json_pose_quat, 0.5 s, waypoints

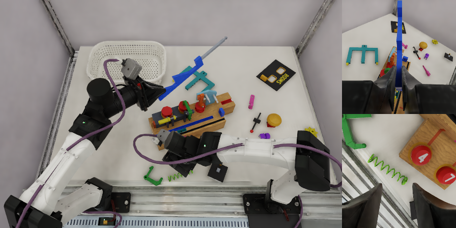R 119 16 92, 26 36 -90, 85 -52 3, 50. L 269 88 339, 59 -81 -2, -79 -58 21, 9. Camera -182 46 958, 50 1 -86, 1 -100 -1
{"right": {"position": [0.119, 0.016, 0.092], "rotation": [0.097, -0.848, -0.479, -0.207], "gripper": 0.050}, "left": {"position": [0.269, 0.088, 0.339], "rotation": [0.383, 0.667, -0.252, 0.587], "gripper": 0.009}}

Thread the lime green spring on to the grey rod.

{"right": {"position": [0.101, 0.043, 0.087], "rotation": [0.010, -0.636, -0.770, -0.041], "gripper": 0.051}, "left": {"gripper": 0.000}}
